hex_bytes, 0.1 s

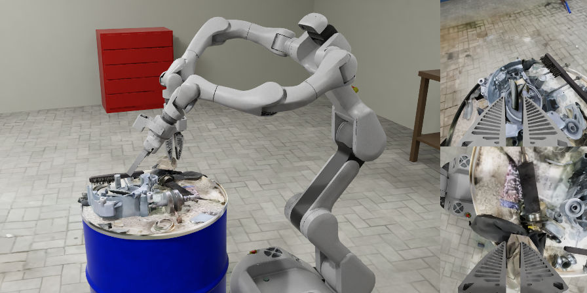R -199 758 1945, 0 100 1, -86 0 -52, 26. L -330 703 1671, -59 81 -1, 8 7 99, 33. Camera 865, 0 34 94, 100 0 0

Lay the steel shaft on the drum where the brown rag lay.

8A58557A97FE855794A65800800800800800800B75
